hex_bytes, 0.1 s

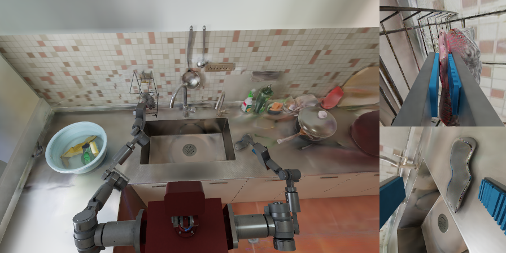R 410 1117 610, -24 50 83, 46 81 -36, 74. L -292 1019 838, -3 44 90, 11 -89 44, 8. Camera 1413, 1 83 56, 100 -1 0

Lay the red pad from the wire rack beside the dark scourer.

8008008008008008000008027FF7F3800800800FFF
